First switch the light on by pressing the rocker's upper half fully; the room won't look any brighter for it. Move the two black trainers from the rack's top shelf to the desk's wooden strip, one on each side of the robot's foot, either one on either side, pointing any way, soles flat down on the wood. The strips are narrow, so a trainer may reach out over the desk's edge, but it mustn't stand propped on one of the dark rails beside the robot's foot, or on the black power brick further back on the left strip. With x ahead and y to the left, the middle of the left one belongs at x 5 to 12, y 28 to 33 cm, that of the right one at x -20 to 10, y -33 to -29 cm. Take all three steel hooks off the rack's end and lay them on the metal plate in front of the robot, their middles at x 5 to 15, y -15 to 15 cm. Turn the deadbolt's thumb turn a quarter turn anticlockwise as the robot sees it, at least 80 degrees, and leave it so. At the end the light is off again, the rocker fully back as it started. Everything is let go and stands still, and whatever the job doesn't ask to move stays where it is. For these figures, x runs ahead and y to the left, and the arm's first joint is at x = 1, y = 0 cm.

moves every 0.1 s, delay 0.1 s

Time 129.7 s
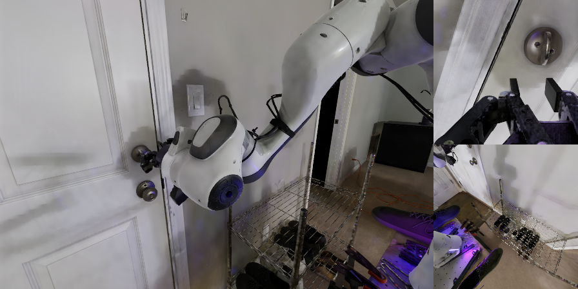C515 R448536382437498578428540443035e590474342

R487528493499497497500
R488527493499497497500
R488527493498497497500
R490525494498498497500
R492518496498498498500
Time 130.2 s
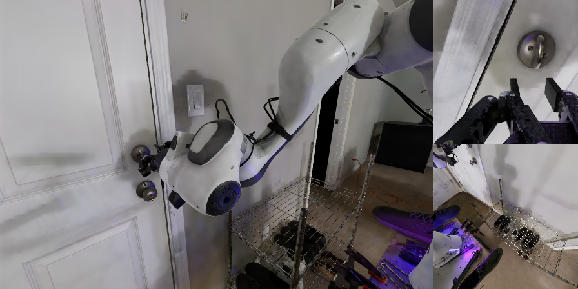C515 R447540381436498577429541442035e589476342

R495510498
R497502500
R499498500
R500497499
R501498499
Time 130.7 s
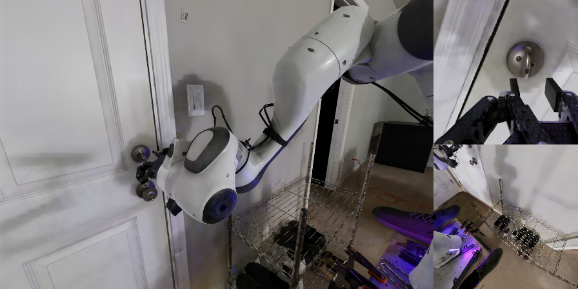C515 R444543380435500576430541441035e586478343

R502499499
R503499500
R503498500
R503498500
R503498500
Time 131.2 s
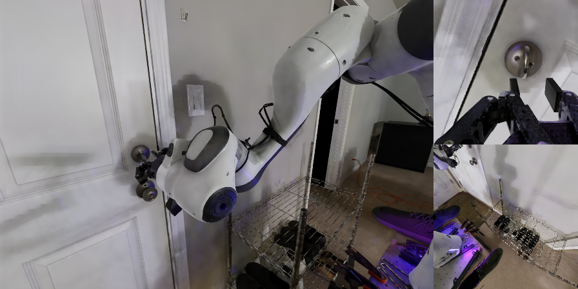C515 R444543380435500576431541440035e586478343

R503499500
R503500500
R504501500
R504501500
R503501500
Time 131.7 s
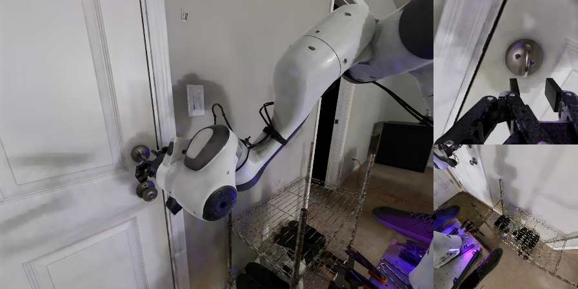C515 R444543380435500576431541440035e586478343

R502501500
hold
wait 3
R493503510499501501500
R487506517498501502500
R483508520498500503500
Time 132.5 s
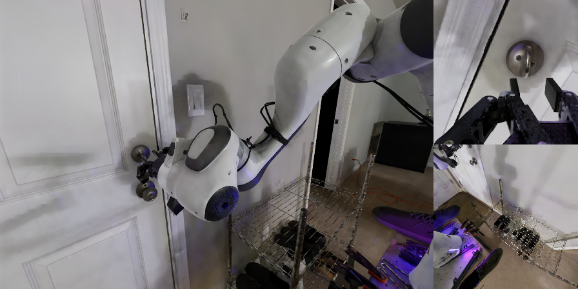C515 R445543380435500576431541441035e587478343

R478508521497500503500
R475509519498499503500
R474509516498499502500
R476508512
R477507510
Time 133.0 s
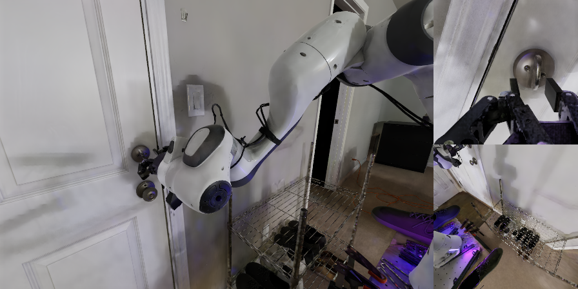C515 R442544387436501576430539441035e585480345

R479506509
R479505509
R480505509
R480505509
R482505507
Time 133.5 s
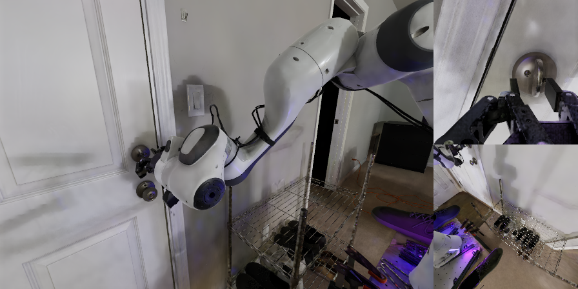C515 R439545390436501576430538440035e583482346

R483505505
R485505503
R486505502
R487505502
R487505502
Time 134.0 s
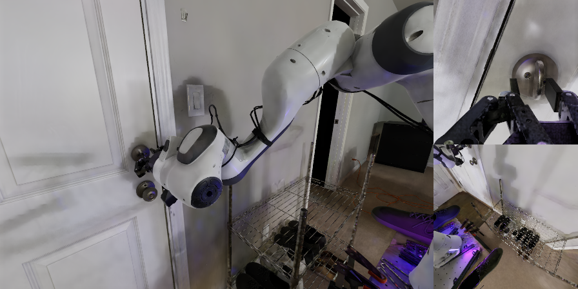C515 R438545391435501576429537440035e582483347

R488505502
R491503501
R495501500
R497499498
R500498497
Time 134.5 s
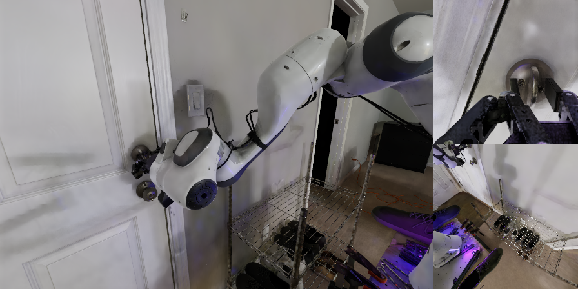C515 R435546392435501576430538440035e580486348

R501498497
R502499497
R502499499
R502499500
R503499500
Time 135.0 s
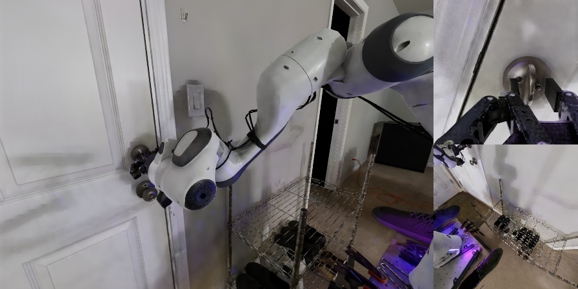C515 R434546391435501576430538439035e580486348

R503499500
R503499500
R503499500
R503499500500501500464
R503499500500501501464
R503499500500501500467
R503499500500501500478
R503499500500501500488
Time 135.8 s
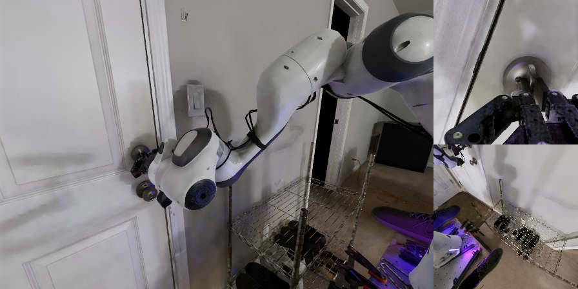C515 R435546392435501576430538439009e580486348

R502500500500500500492
R502500500500500500492
R502500500500500500492
R502500500
R502500500
R502500500
R502500500
R502500500511500487492
R502500500523500473492
R502500500532500462492
R502500500536500457492
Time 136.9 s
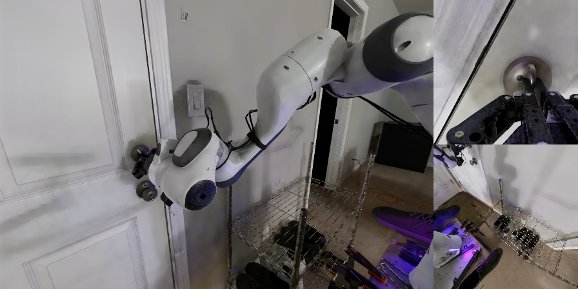C515 R435546392435500576437555446007e580486347

R502500500537501455492
R502500500538501454492
R502500500538501454492
R502500500538501454492
R502500500538501454492
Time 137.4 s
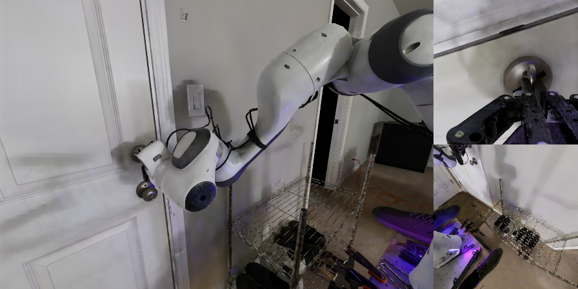C515 R435546392434499576482597485007e579486343

R502500500538501454492
R502500500527501467492
R502500500515501480492
R502500500506501491492
R502500500502501495492
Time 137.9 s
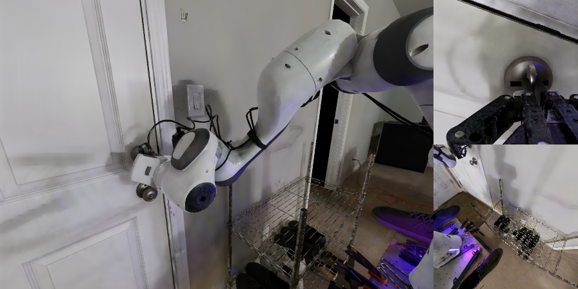C515 R435546392434499575524594522007e579485341

hold
hold
hold
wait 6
R502500500500501498523
R502500500500501498523
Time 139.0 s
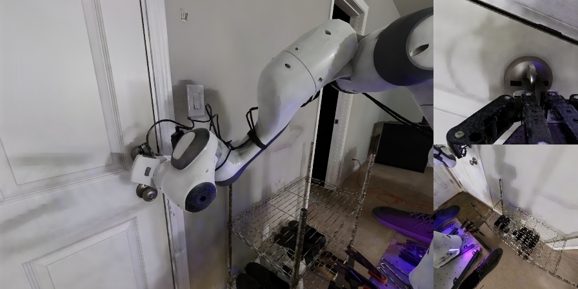C515 R435546392434499575526594524007e579485340

R502500500500501499522
R500500499500500499513
R498501498
R497502499
R497502499
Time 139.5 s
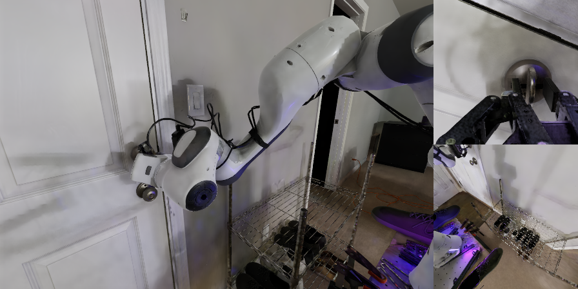C515 R436545392435500576528593524030e579484340

R497502500
R497502500
R497502500
R497502500
R497501501
R497501501
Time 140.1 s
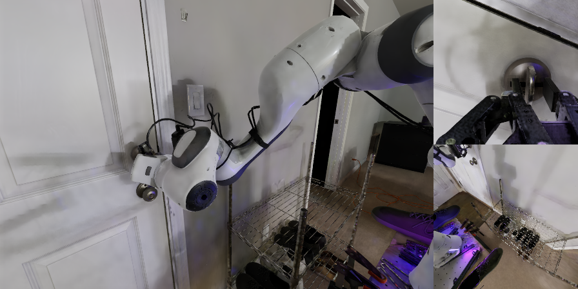C515 R436546391435500576528593523030e579484340

R497501501
R497500501
R497500501
R497500501
R497500501
R498501500
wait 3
